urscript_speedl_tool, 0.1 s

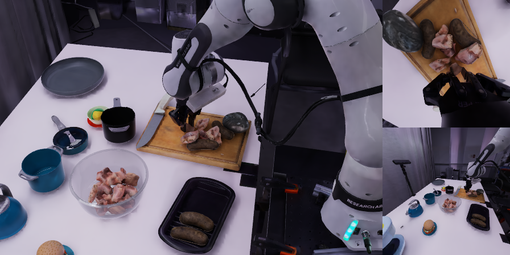R -16 921 1056, 0 100 0, -74 0 -67, 31. Camera 970, 0 66 75, 100 0 0

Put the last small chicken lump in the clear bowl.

speedl(in_tool([0.002, 0.029, -0.180, 0.00, 0.00, 0.00]), a=5)
rq_move(255)
